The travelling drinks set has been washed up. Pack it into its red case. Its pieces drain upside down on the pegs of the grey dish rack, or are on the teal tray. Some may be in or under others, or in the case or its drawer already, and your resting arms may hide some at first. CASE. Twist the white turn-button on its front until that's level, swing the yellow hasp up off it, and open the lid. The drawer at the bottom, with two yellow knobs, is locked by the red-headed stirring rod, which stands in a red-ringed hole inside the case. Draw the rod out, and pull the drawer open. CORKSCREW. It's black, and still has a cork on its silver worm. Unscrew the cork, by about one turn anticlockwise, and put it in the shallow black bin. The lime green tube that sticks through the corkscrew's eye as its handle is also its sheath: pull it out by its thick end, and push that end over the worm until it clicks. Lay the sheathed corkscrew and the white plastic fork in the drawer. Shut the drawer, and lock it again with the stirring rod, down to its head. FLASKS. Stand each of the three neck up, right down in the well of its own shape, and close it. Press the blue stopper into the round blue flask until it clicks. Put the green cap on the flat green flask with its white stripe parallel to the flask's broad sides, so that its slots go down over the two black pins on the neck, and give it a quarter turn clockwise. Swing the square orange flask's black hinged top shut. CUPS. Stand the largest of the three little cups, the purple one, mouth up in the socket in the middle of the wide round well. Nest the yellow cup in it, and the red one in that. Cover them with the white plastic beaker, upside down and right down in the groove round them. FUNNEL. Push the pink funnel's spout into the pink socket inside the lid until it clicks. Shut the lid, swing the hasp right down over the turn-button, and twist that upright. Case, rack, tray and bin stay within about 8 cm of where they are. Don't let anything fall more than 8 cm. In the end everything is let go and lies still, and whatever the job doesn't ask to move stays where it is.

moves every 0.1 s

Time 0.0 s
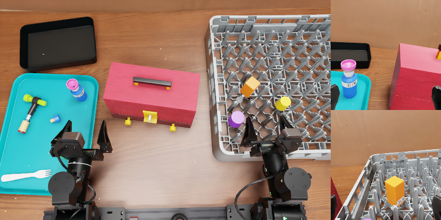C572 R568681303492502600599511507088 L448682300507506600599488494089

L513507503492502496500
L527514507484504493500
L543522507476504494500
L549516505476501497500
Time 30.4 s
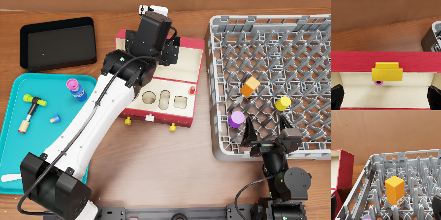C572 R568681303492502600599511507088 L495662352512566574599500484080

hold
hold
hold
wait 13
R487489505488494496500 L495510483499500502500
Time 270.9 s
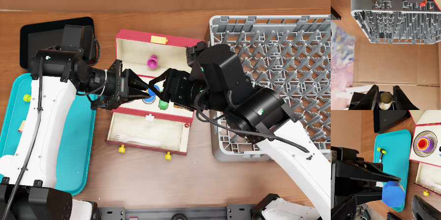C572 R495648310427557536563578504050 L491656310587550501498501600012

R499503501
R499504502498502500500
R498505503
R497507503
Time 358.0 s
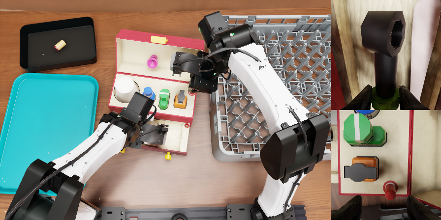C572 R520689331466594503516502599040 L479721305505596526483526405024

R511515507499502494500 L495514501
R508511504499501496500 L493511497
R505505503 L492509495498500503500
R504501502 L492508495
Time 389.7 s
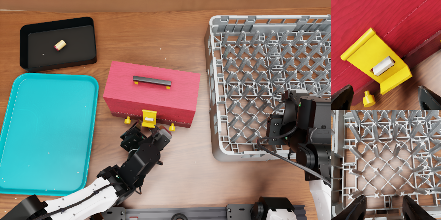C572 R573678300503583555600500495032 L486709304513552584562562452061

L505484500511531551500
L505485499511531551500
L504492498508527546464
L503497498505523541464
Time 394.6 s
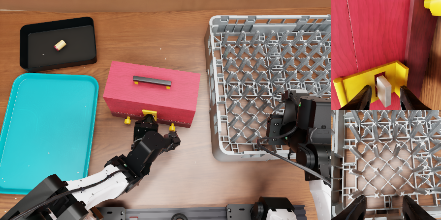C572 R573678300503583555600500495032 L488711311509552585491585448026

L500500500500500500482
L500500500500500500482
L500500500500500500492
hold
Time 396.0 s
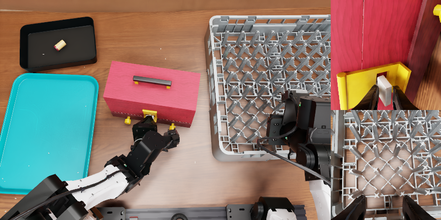C572 R573678300503583555600500495032 L489711311510552585509584447012

L501499501496475456500
L500499501495474454500
L500500501495473453500
L500500501495472453500
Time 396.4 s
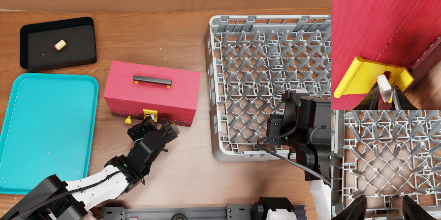C572 R573678300503583555600500495032 L489711311511552585553569451011

L499500501495472453500
L499500501495472453500
L499500501495473454500
L499500501495473454500
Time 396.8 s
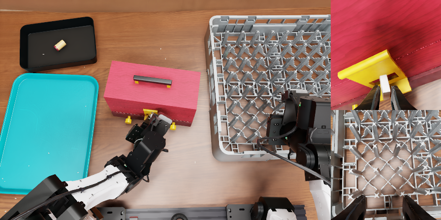C572 R573678300503583555600500495032 L489710311511552585587536466009

L499500501495476460500
L499501501496479465500
L499500501498485476500
L499500501499491486500
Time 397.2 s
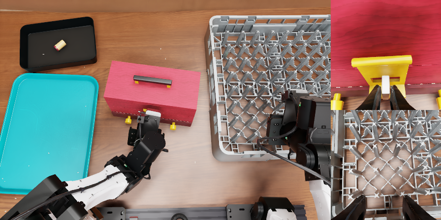C572 R573678300503583555600500495032 L489710311512552585598507483008

L499501501499494493500
L499501501500496496500
L499500501500497497500
hold
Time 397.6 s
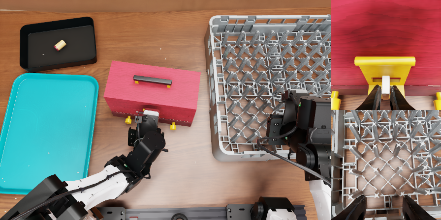C572 R573678300503583555600500495032 L489710311512552585599502485008

hold
hold
hold
hold
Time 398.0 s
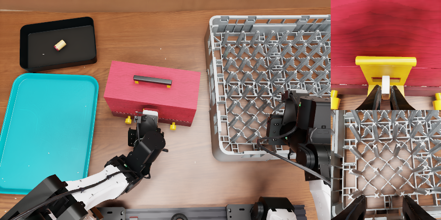C572 R573678300503583555600500495032 L489710311512552585599501486008

L499501501500499501516
L499501501500500501516
L499501500500500502509
L498502499
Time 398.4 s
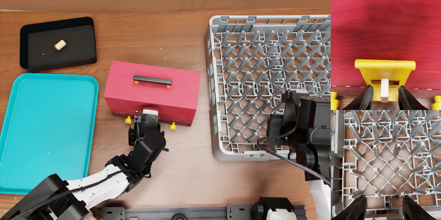C572 R573678300503583555600500495032 L489710312511551585599500487023

L498502499
L499502499
L499502499
L499502499
L496495490
L494489481501500500500
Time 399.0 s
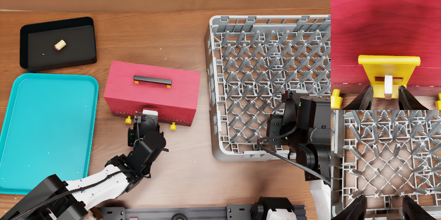C572 R573678300503583555600500495032 L489710311510552585599502487023

L493485476502500499500
L491490473501499499500
L475495476498499500500
L462492482497499500500
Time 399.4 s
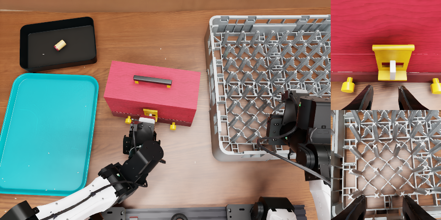C572 R573678300503583555600500495032 L484704304509552585599504487023

L448477488498498498500
L442468492497498498500
L441465490494497499500
L446462491491498500500
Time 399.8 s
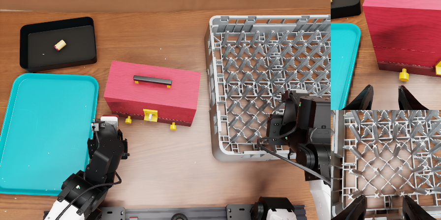C572 R573678300503583555600500495032 L459695301497558581600505501023

L454455490486498499500
L459456486479499498500
L475459493478503494500
L487462502479505490500
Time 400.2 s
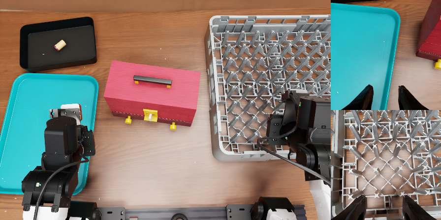C572 R573678300503583555600500495032 L441681296487578562599507512023

L502477505488507491500
L509488505496507493500
L511497500500506495500
L507496499501504496500
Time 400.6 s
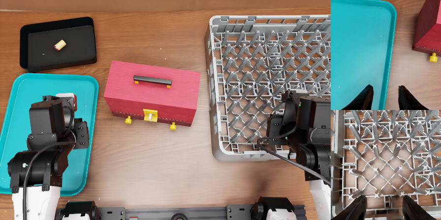C572 R573678300503583555600500495032 L441678298493583555600503507023

L506497499501503497500
L505497499501502497500
L504497499
L503497500
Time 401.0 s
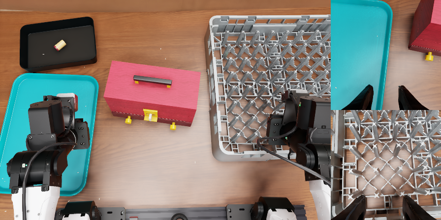C572 R573678300503583555600500495032 L442678297496583555600501505023

L501497500
hold
hold
hold
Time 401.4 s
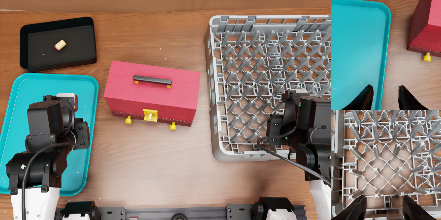C572 R573678300503583555600500495032 L442678297497583556600500505023

hold
hold
hold
hold
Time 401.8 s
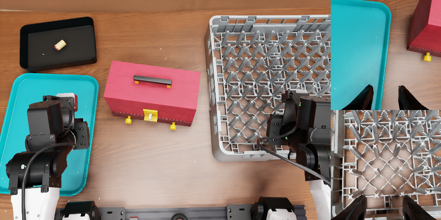C572 R573678300503583555600500495032 L442678297497583556600500505023

hold
hold
hold
hold
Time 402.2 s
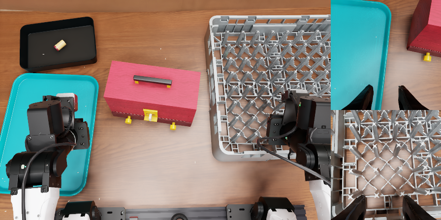C572 R573678300503583555600500495032 L442678297497583556600500505023

hold
hold
hold
hold
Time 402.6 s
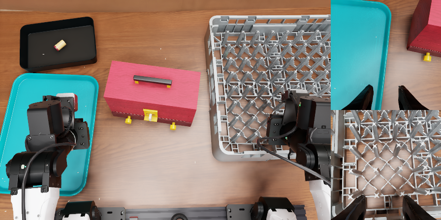C572 R573678300503583555600500495032 L442678297497583556600500505023

done
